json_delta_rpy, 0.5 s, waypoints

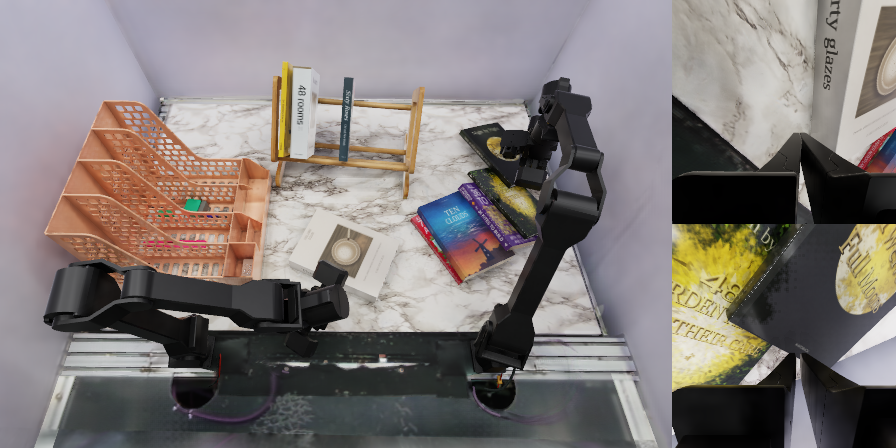R 451 -468 88, 16 -20 -97, 92 -32 22, 3. L 91 25 61, 39 -40 -83, 76 -38 54, 0. Camera -169 17 853, 50 0 -87, 1 -100 1

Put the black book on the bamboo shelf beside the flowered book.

{"right": {"position": {"x": 69.4, "y": 95.4, "z": 3.4}, "rotation": {"roll": 7.7, "pitch": -20.4, "yaw": -35.7}, "grip": 0.74}, "left": {"position": {"x": -15.1, "y": -1.9, "z": -6.7}, "rotation": {"roll": -3.3, "pitch": 0.9, "yaw": 1.8}}}
